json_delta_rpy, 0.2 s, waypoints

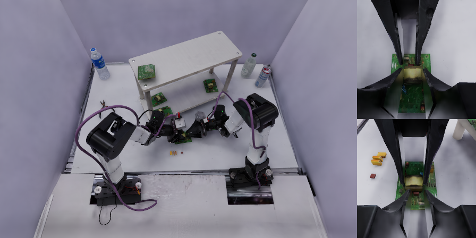R 234 -40 30, -9 98 -18, 100 9 0, 18. L 226 -12 38, 7 -91 -41, -100 -8 1, 27. Camera -204 70 941, 50 -7 -86, -10 -99 1

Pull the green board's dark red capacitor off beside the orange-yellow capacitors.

{"right": {"position": {"x": 0.5, "y": 3.8, "z": -5.9}, "rotation": {"roll": -0.5, "pitch": 0.9, "yaw": -0.5}, "grip": 0.20}, "left": {"position": {"x": 0.0, "y": 0.0, "z": 0.1}, "rotation": {"roll": 0.0, "pitch": -0.1, "yaw": 0.0}, "grip": 0.13}}
